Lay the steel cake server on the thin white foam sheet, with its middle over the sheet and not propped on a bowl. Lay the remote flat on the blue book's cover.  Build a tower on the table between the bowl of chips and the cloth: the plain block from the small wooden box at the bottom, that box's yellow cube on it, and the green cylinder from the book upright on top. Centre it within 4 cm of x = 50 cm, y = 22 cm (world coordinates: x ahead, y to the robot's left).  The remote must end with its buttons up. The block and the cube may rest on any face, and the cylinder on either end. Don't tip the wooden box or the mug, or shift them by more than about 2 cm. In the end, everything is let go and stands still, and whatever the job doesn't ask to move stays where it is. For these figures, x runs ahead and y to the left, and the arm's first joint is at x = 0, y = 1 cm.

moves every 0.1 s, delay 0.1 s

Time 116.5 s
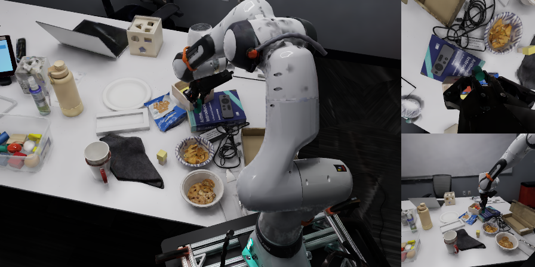C548 R507758515499600498422498437031e548622431

R467498466502502499490
R467497467502502499490
R467497468502502499490
R467497468503502499490
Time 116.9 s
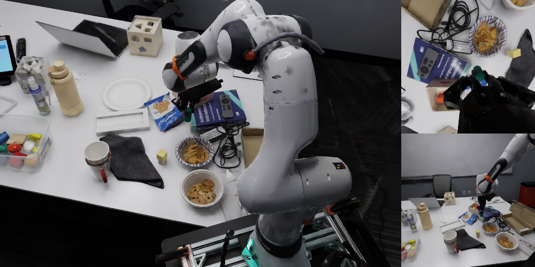C548 R497758504500600497422498437031e544619427

R467497469503502499490
R467497469503502499490
R466496469503502499490
R467496470503502499490
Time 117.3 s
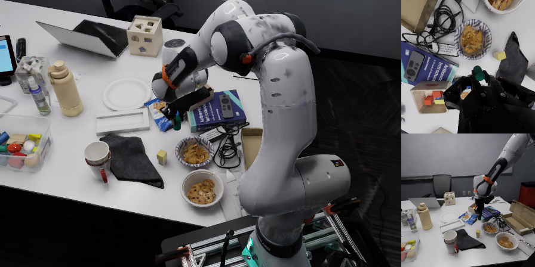C548 R487758493500600497422498437031e539616424

R467497470503502499490
R467497470503502499490
R468498471503501499490
R477498481504501500490
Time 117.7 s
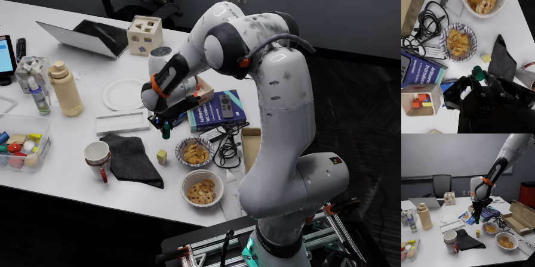C548 R477758481500600496422498438031e536614420

R486501483504501500490
R494503485504502500490
R497505485503502499490
R497504486503501499490
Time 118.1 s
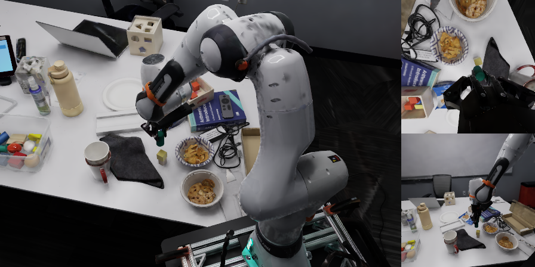C548 R473759474500600497422498438031e533613418

R496502491503501500490
R497503496504501500490
R498503500504501500490
R498505502504501500490
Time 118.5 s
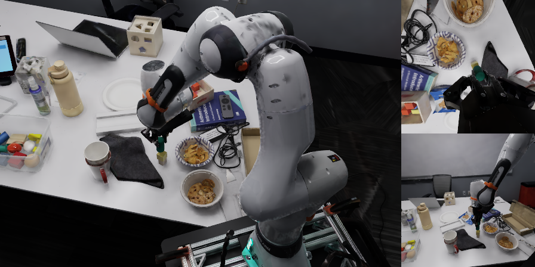C548 R474761469500600496422498438031e533612417

R499506503503501499490
R499507504503501499490
R498508505504501500490
R497506506504501500490
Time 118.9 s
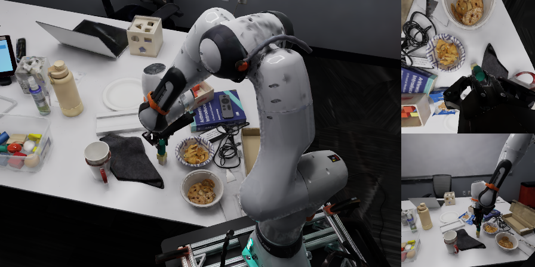C548 R475762467500600496422498438031e533612417

R496505507503501500490
R495504508503501500490
R494503509503501500490
R494503509503501500490
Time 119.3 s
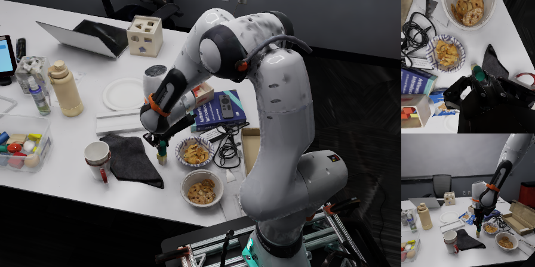C548 R475763467500600497422498438031e533612417

R494503509503501500490
R494503508503501499490
R495503506
R495503505
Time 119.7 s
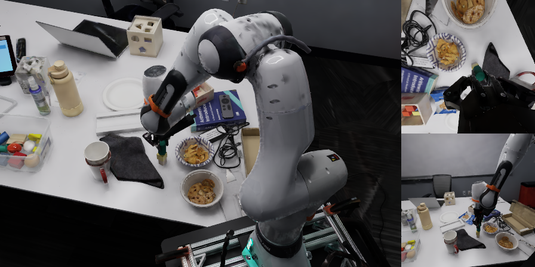C548 R475763468500600499421500438031e532613417

R497502504
R499501503
hold
hold
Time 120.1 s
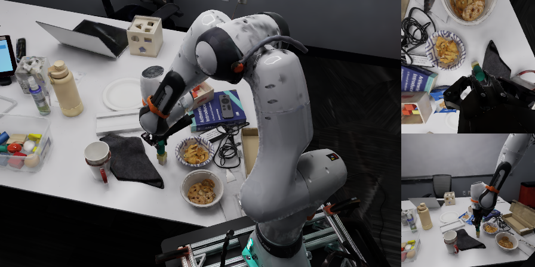C548 R474764469501600500421500438031e531614417

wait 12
R501501498
R501503498
R501505498
R501507498
R501507498
R501506499
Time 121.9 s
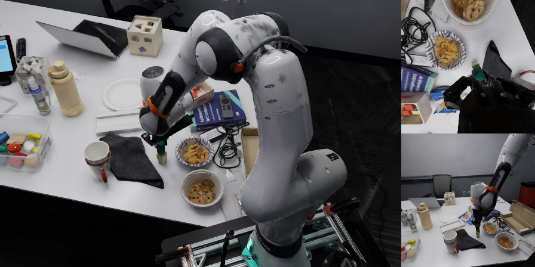C548 R474764469501600500421501438031e531614417

R500505500
R500504500
R500503501
R500502501
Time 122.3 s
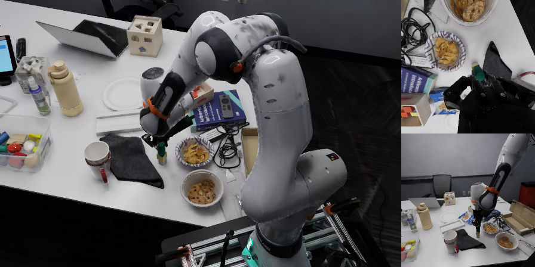C548 R474765469501600499421501438031e531614418

R499501502
R499500502
R499500501
hold
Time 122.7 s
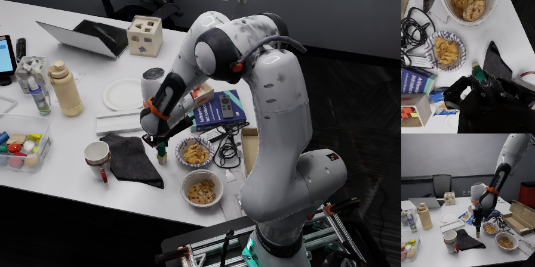C548 R474766469501600499421500438031e531614418

R499500500500500501540
R499500500500500500540
R500500500500500500540
R500500499500500500531
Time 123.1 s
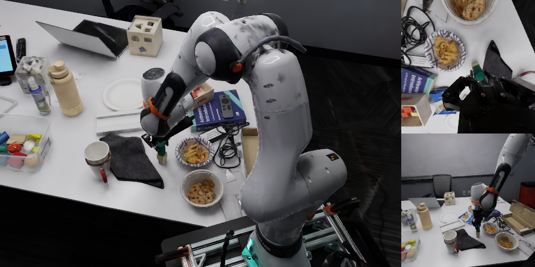C548 R474766469501600500421500438043e531615418

R500500499500500500522
R500500499500500500513
hold
hold
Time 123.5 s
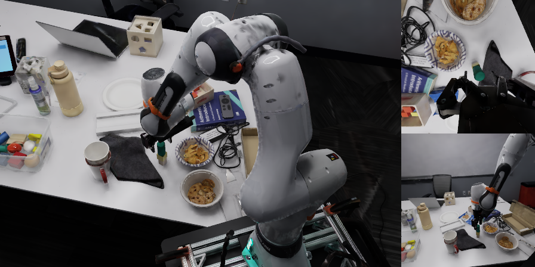C548 R474766469501600500421500438070e531614418

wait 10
R501486499
R502473498
R504455496
R506441493
R509437489
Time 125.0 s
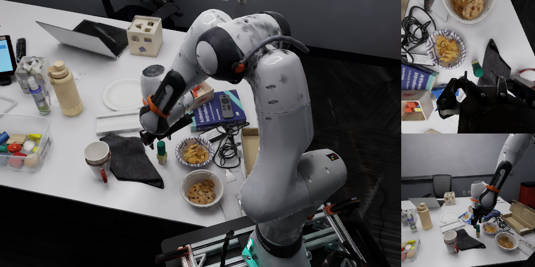C548 R473761470499600502421501439070e532612415

R511438488497499499500
R512456489497498499500
R511473490497497499500
R510488491497497499500
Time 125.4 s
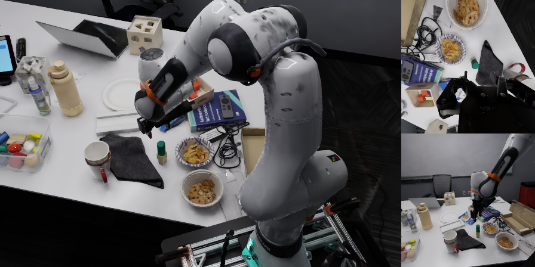C548 R473745469499600502420501441070e536604407

R508495491496497499500
R506497493496497499500
R504496494497497499500
R503495497498498499500
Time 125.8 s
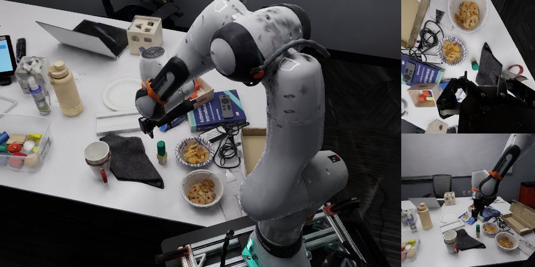C548 R475744468500600501420501440070e538602405

R502495498
R501496499
R500498500
hold
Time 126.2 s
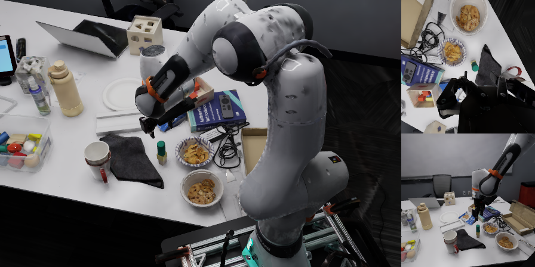C548 R476743467501600500421500439070e538602405

hold
hold
hold
hold
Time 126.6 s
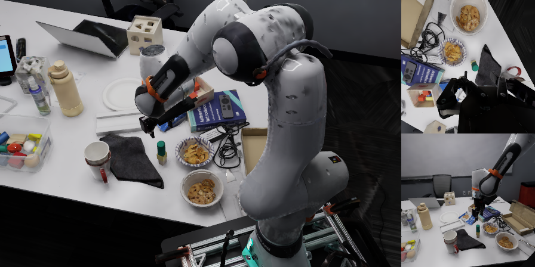C548 R476743467501600500421500438070e538602404

hold
hold
hold
hold
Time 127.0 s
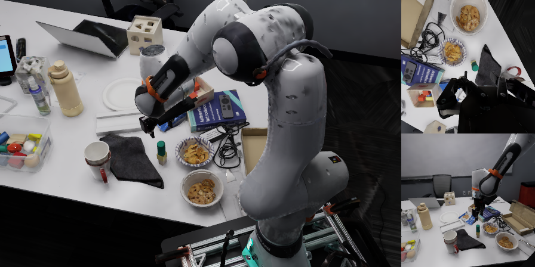C548 R476743467501600500421500438070e538602404

hold
hold
hold
hold
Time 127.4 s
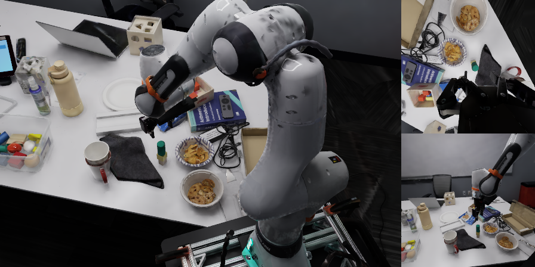C548 R476743467501600500421500438070e538602404

done
